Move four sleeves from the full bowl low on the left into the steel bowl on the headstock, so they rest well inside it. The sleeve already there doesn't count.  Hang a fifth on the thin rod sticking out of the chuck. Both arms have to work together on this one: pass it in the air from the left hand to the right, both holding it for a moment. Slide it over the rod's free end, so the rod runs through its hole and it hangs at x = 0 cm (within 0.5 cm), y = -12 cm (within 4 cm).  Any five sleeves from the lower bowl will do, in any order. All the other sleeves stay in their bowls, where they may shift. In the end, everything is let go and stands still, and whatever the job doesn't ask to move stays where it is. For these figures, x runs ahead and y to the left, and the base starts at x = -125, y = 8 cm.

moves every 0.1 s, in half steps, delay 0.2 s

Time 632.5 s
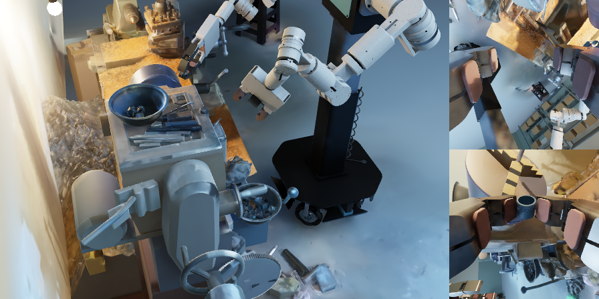C543 R457823720448537423508592539026e548796879 L527814649481579559427448545101e599778623 E500535

R457496552498510499500e501492519
R491498508
R499502502
hold
hold
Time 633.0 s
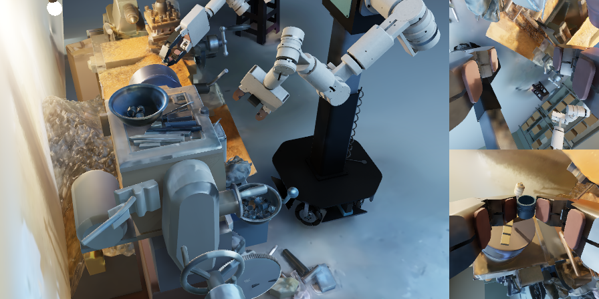C543 R439822741438537431516592535026e549794887 L526814650481579559428448546101e599778623 E500535

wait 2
R485502500497504495500e495498488
R451506498489514486500e487500467
R418512497481524478500e483502445
R407516498476528474500e480502434
R420514495478526477500e484498439
R447510497486518483500e488498457
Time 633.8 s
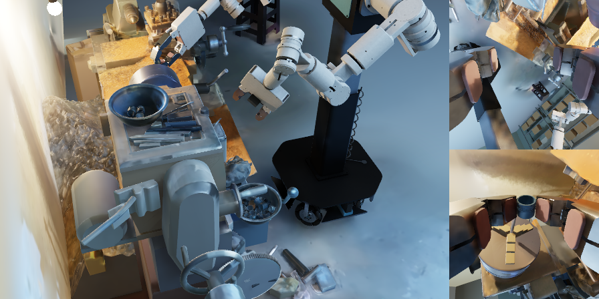C543 R427825741434538435532592522026e547794881 L526814650481579559428448546101e599778623 E500535

R480502496493506494500e495498482
hold
hold
hold
hold
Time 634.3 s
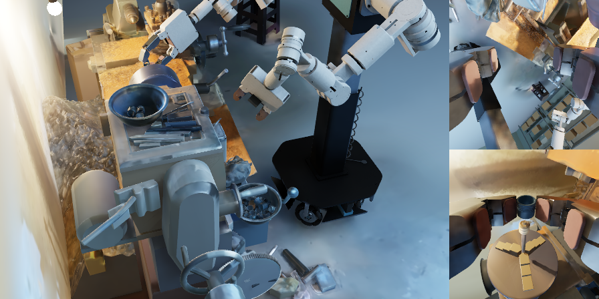C543 R418826740432539438542590510026e544794872 L527814650481579559427448545101e599778623 E500535

R501498496
R502498494
R502498494501502498500
R504498495
R504496493
R502498492
R502500494499500498500
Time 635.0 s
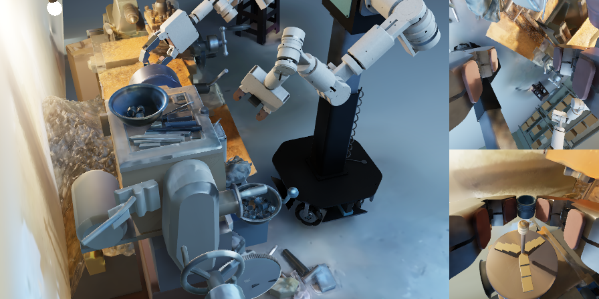C543 R418827739431540439543590510026e544794871 L527814650481579559427448545101e599778623 E500535

R501500496
R501498496
R501498496
R501498496
R504498495
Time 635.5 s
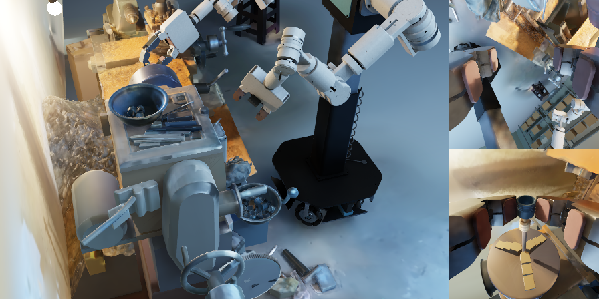C543 R419826738432540439544589509026e544794870 L527814650481579559427448545101e599778623 E500535

R504498495499502498500
R502500494
R502498494
R501498496
hold
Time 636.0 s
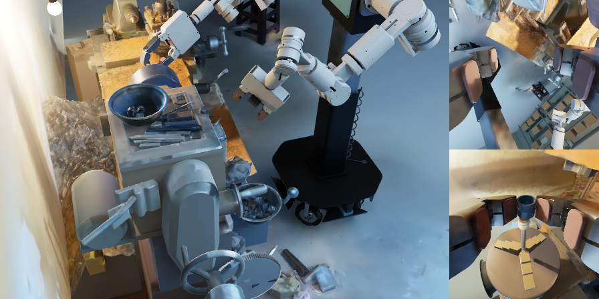C543 R420826736432540439545589509026e544794869 L527814650481579559427448545101e599778623 E500535

hold
hold
hold
R501496496
R500494494
R499496496
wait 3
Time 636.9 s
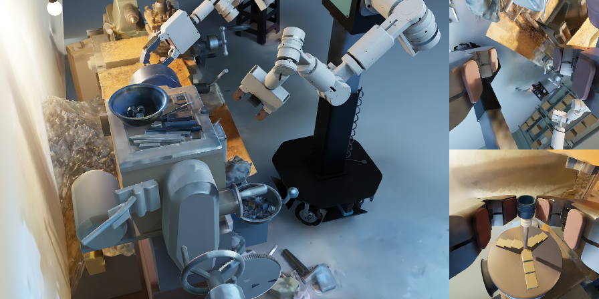C543 R419825735432540439545589508026e543794868 L527814650481579559427448545101e599778623 E500535

R501500496
R503502488500498500500
R504502487
R503498488
R504498487
R504500487
R505498485
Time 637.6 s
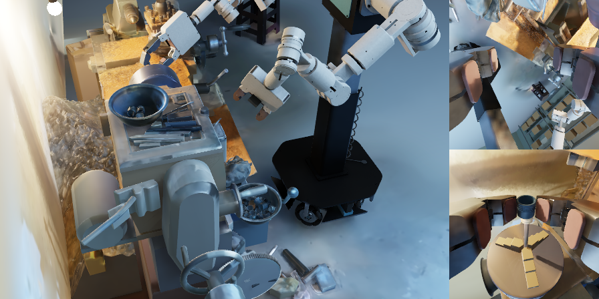C543 R420825733432540439545589508026e543794867 L527814650481579559427448545101e599778623 E500535

R505498483
R506500479
R506500479
R505500485
R503498488
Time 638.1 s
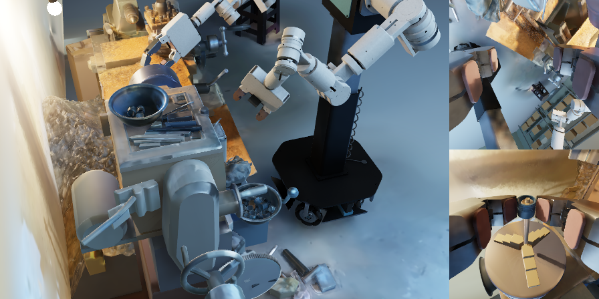C543 R421825728432540439545589509026e543794863 L527814650481579559427448545101e599778623 E500535

R504498487
R505500485
R503500488
R505498489
R503498490
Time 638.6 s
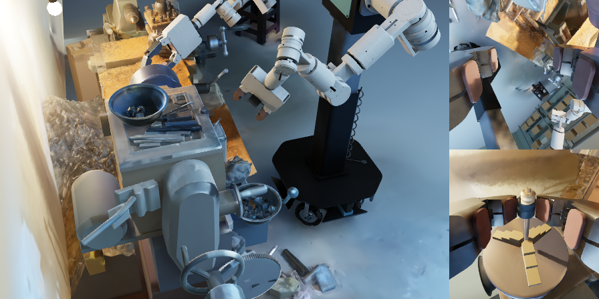C543 R422825725432540439545589509026e543794860 L527814650481579559427448545101e599778623 E500535

R503500490
R503500490
R503500490
R502500492
R502500494
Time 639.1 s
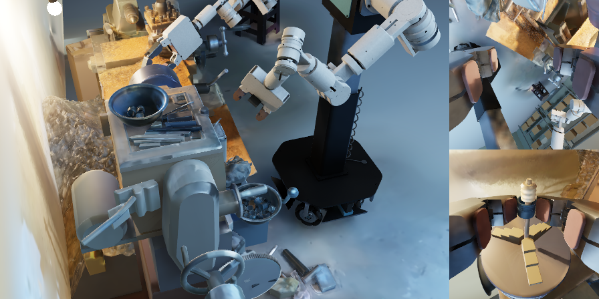C543 R423825722432540439545589509026e543795858 L527814650481579559427448545101e599778623 E500535

R502500494
R501500496
R501502496
R501502496
R504502495
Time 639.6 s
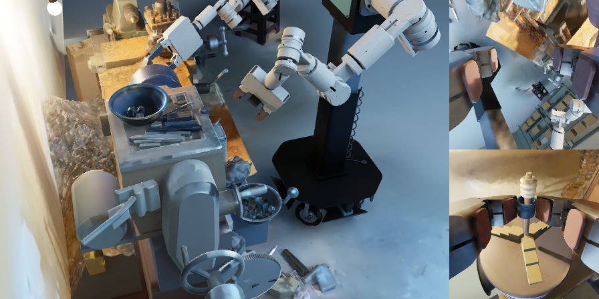C543 R423825721432540439545589509026e544795857 L527814650481579559427448545101e599778623 E500535

R504502495
R502500494
hold
R501502498
R501502498
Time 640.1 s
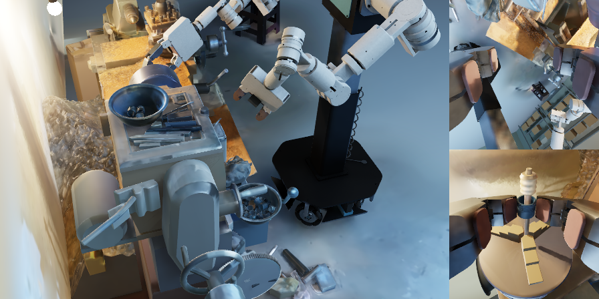C543 R424825720432540439545589509026e544795856 L527814650481579559427448545101e599778623 E500535

R501504496
R501504496
hold
hold
hold
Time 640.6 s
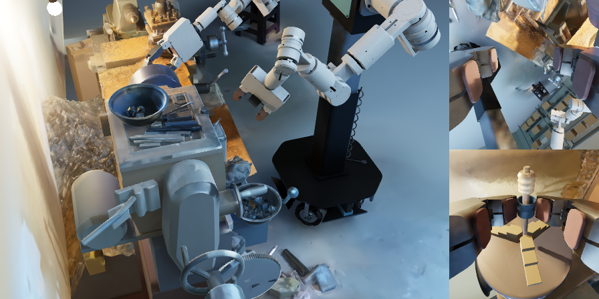C543 R423826720432540439545589509026e544795855 L527814650481579559427448545101e599778623 E500535

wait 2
R502500501500500500540
R503498503500500500540
R505496506500500500540
R509494505500500500536
R513494512500500500518
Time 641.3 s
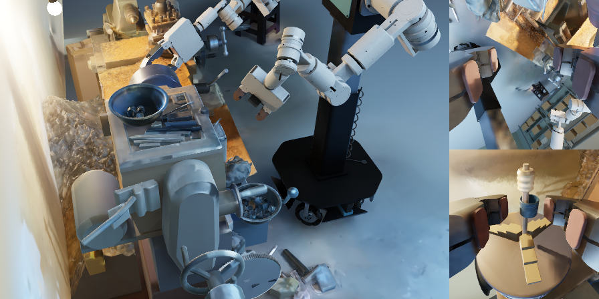C543 R424826719432540439545589509075e544795856 L527814650481579559427448545101e599778623 E500535

R518490518
R511492514
R511492512
R514490515
R514492515
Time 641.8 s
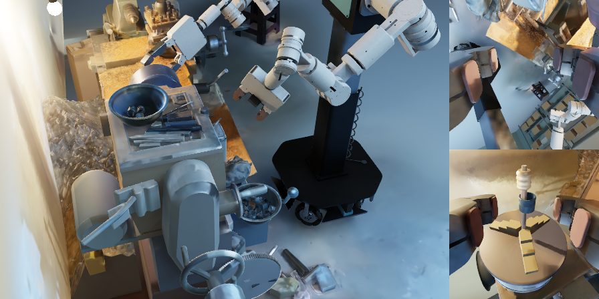C543 R428824722432540438545589509101e545796860 L527814650481579559427448545101e599778623 E500535

R513494514
R508494509
R506494508
R510494509
R509494511
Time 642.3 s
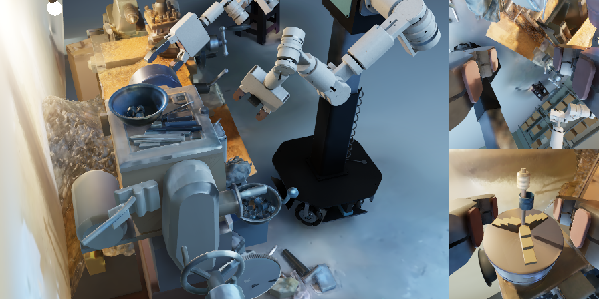C543 R431823725432540438545589509101e546797863 L526814650481579559427448545101e599778623 E500535

R508494509
R508496509
R508496507
R507496506
R505496506
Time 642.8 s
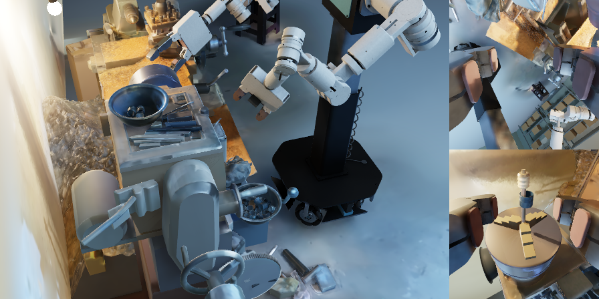C543 R434821727432540438545589509101e546798865 L527814650481579559427448545101e599778623 E500535

R505498506
R505498506
R503496505
R503496505
R503498505
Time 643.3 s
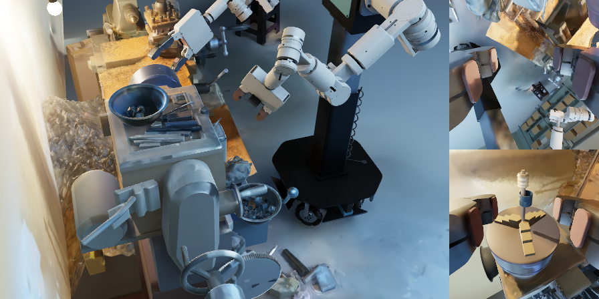C543 R435821728432540438545589509101e547798867 L527814650481579559427448545101e599778623 E500535

R503498503
R503498503
R503496503
R503496505
R503498503
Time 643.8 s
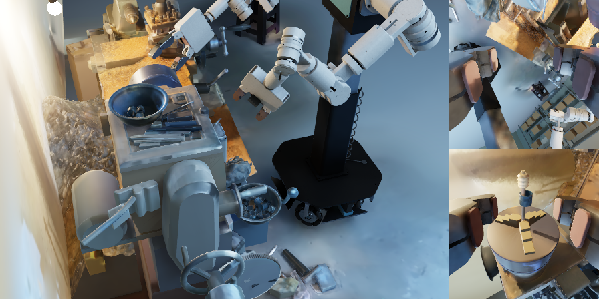C543 R436820729432540438545589509101e547798868 L527814650481579559427448545101e599778623 E500535

R503498503
R503498503
R503498505
R503498505
hold
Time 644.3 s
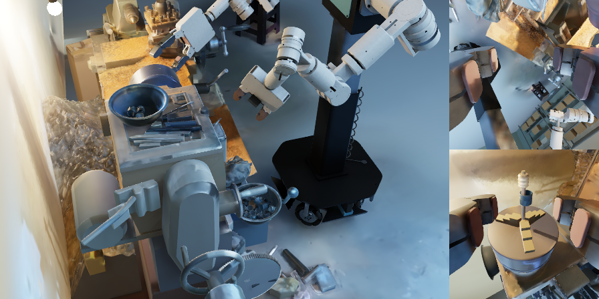C543 R437820730432540438545589509101e547798869 L527814650481579559427448545101e599778623 E500535

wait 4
L500502500e498498499
L498506499498504501500e498498499
L495514496495510503500e499496498
L493522494494512505500e501498496
L492528493493514508500e502502499
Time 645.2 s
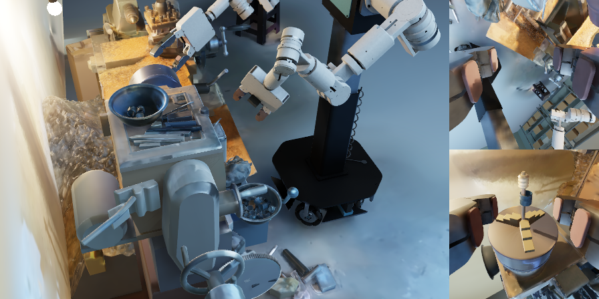C543 R437819730432540438545589509101e547798869 L526816650482579559430448549101e599778622 E500535

L490536491491518510500e501500498
L491544487489522509500e501498496
L490548485487526509500e500496494
L491554481486528511500e500496494
L494560477484530512500e501500496
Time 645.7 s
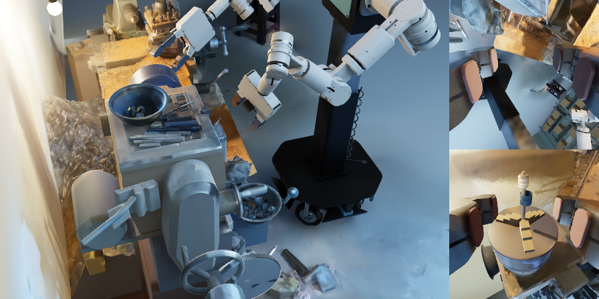C543 R437819730432540438545589509101e547798869 L523824647485582555444447564101e599778622 E500535

L495566474484532512500e501500496
L498570470485534510500e502498494
L502570465483536509500e500496494
L504574459481538509500e499496496
L507574456481538509500e501498496
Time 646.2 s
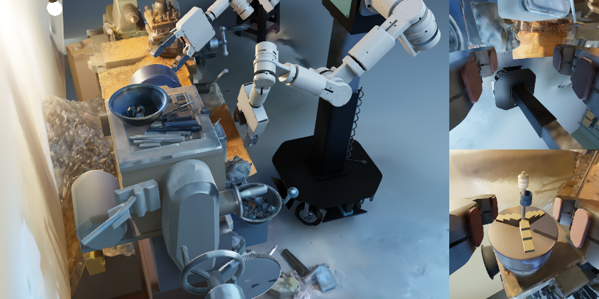C543 R437819730432540438545589509101e547798869 L521841640490588546474453584101e600777620 E500535

L512574453483540508500e502498494
L514572452484540506500e499496496
L517568449482540505500e499498496
L520566446482540503500e501498496
L523564444485540502500e499496496
